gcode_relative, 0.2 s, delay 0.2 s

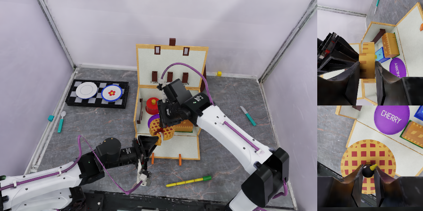R 288 -10 208, 35 42 -83, 46 -86 -24, 20. L 202 13 207, 36 -91 -22, -34 9 -94, 26. Camera -83 -12 884, 55 3 -83, 8 -100 2

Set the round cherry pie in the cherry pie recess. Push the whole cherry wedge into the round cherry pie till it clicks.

T1 G91 G1 X0.0 Y0.0 Z0.0 A0.0 B0.0 C0.0 S0.0
T2 G91 G1 X3.0 Y-0.1 Z-1.7 A0.1 B0.1 C0.1 S0.0
